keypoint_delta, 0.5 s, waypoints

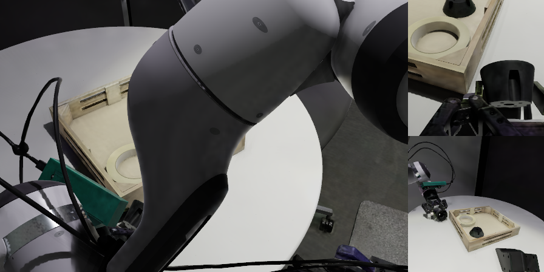R -105 624 454, 48 57 66, 81 0 -59, 57. Camera 650, 0 68 73, 100 0 0

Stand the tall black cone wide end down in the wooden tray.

R505427515529495482451518522
